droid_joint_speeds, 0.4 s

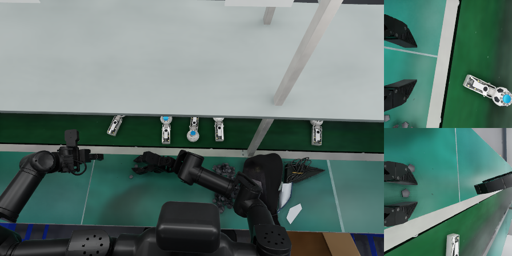R joints -42 -6 71 -81 -27 32 22, 379 284 22, 7 81 -58, 100 -9 0, 35. L joints -80 97 -86 -107 126 55 39, 377 474 103, 25 5 -97, 17 -98 0, 66. Camera 38 -19 1224, 42 2 -91, 5 -100 0

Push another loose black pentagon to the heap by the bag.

[-0.09, -0.05, 0.10, -0.02, -0.15, -0.01, -0.06, 0.92, 0.00, 0.00, 0.00, 0.00, 0.00, 0.00, 0.00, 0.39]
